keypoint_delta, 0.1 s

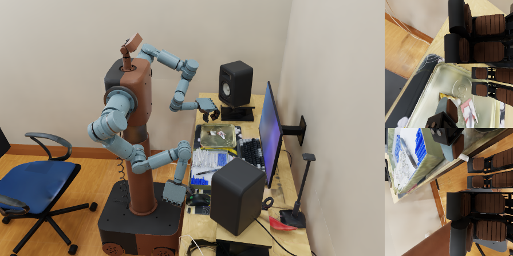R -40 1278 1261, 33 38 86, 61 -78 12, 22, tips -71 -78 103, -73 -108 109, -50 -119 108, -14 -82 62, 5 -92 53. L 110 1183 1828, -17 98 9, 69 6 72, 40, tips -73 77 106, -77 126 112, -53 137 111, -12 82 60, 8 92 54. Camera 1272, 0 56 83, 100 0 0

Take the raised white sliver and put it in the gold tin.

R500500500503497501498504500t500500500i500500500m500500500r500500500l500500500 L498503500502501503496499497t500501499i500499500m500499500r500500500l500500500
